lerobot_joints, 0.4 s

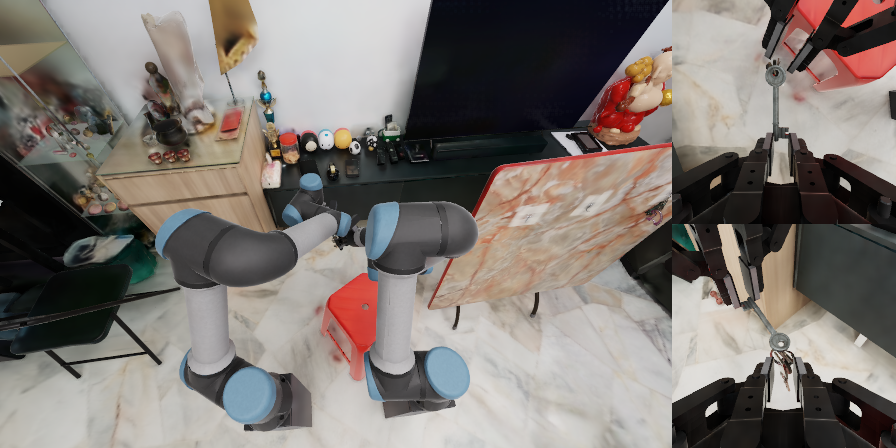R joints -185 -60 131 -194 -57 -40, 558 -30 236, 50 50 -71, 71 -71 0, 18. L joints -210 -63 100 -126 -92 74, 585 54 262, -2 -3 -100, -97 24 1, 13. Camera -91 23 1173, 62 -4 -79, -9 -100 -3
{"right_j1.pos": -184.8, "right_j2.pos": -59.7, "right_j3.pos": 131.0, "right_j4.pos": -194.2, "right_j5.pos": -57.3, "right_j6.pos": -40.0, "right_grip.pos": 21, "left_j1.pos": -210.2, "left_j2.pos": -63.4, "left_j3.pos": 99.8, "left_j4.pos": -126.1, "left_j5.pos": -92.0, "left_j6.pos": 73.5, "left_grip.pos": 16}

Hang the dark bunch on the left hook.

{"right_j1.pos": -184.7, "right_j2.pos": -60.3, "right_j3.pos": 130.9, "right_j4.pos": -193.2, "right_j5.pos": -57.3, "right_j6.pos": -40.0, "right_grip.pos": 0, "left_j1.pos": -210.2, "left_j2.pos": -63.4, "left_j3.pos": 99.8, "left_j4.pos": -126.1, "left_j5.pos": -92.0, "left_j6.pos": 73.7, "left_grip.pos": 0}
